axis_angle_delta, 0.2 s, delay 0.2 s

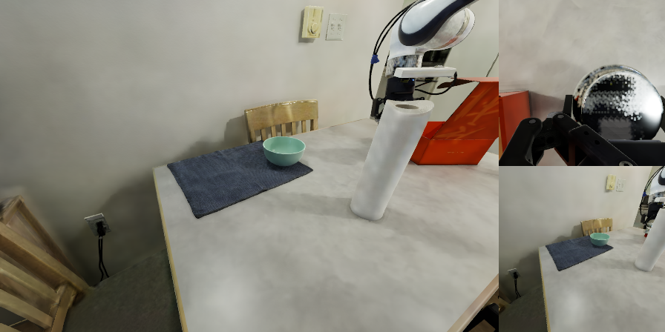R 593 -116 131, -27 16 -95, 56 83 -2, 80. Camera 257 599 373, 77 -39 -51, -47 -88 -2

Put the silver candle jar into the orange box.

position: 0.5 -11.5 3.5; rotation: 0.34 0.19 0.92 5.8; gripper: 3.9
